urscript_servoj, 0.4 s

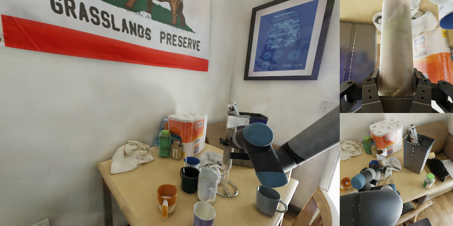R joints -189 -78 135 -202 -120 -161, 530 -75 254, 62 -60 -50, 70 72 0, 43. Camera 196 585 540, 76 -61 -20, -62 -78 4
servoj([-3.3049, -1.3649, 2.3557, -3.5187, -2.0861, -2.8064])
rq_move(126)

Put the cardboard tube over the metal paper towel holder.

servoj([-3.3051, -1.2806, 2.3738, -3.6162, -2.0853, -2.8057])
rq_move(179)
